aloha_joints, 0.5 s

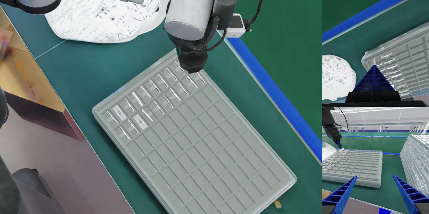R joints 66 -45 -13 -136 5 -15 -46, 234 -329 161, 93 23 -30, 23 -97 -2, 103. L joints -89 19 -63 -49 74 88 62, 470 19 110, 7 0 -100, -37 -93 -3, 2. Camera 191 -297 1105, 17 25 -96, 83 -56 0
[-1.554, 0.339, -1.094, -0.850, 1.296, 1.531, 1.090, 0.02, 1.144, -0.779, -0.220, -2.374, 0.086, -0.267, -0.797, 1.00]

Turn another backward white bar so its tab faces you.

[-1.507, 0.365, -1.016, -0.897, 1.256, 1.547, 0.066, 0.00, 1.144, -0.779, -0.220, -2.374, 0.086, -0.267, -0.797, 1.00]
